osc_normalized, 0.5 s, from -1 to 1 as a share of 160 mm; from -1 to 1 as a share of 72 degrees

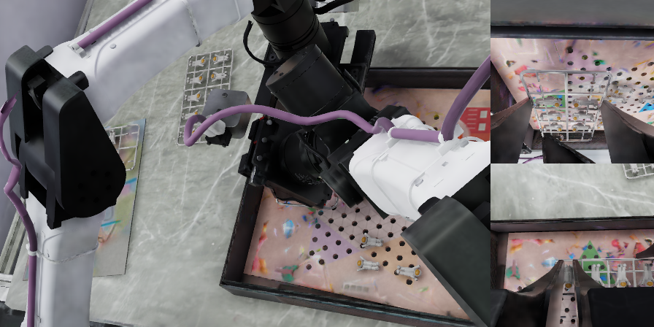R 262 99 68, 2 83 -56, 100 -4 -2, 11. L 354 66 52, -4 -1 -100, -4 -100 2, 77. Camera 2 -200 718, 36 44 -82, 21 -90 -39

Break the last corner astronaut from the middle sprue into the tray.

[-0.151, -0.597, -0.028, 0.015, -0.016, -0.013, 1.00, -0.009, -0.016, 0.000, -0.002, -0.003, -0.005, 0.18]
